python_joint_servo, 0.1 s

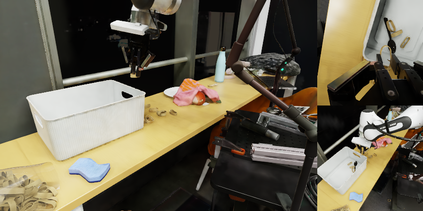R joints 51 37 -49 -97 40 126 78, 688 132 244, 13 12 -98, 99 -4 13, 22. Camera 231 794 430, 44 -82 -38, -88 -47 0
arm.servo_j([0.885, 0.640, -0.863, -1.701, 0.706, 2.199, 1.360])
arm.gripper.move(0.022)

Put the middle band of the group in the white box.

arm.servo_j([0.653, 0.992, -0.722, -1.273, 0.773, 2.136, 1.415])
arm.gripper.move(0.000)
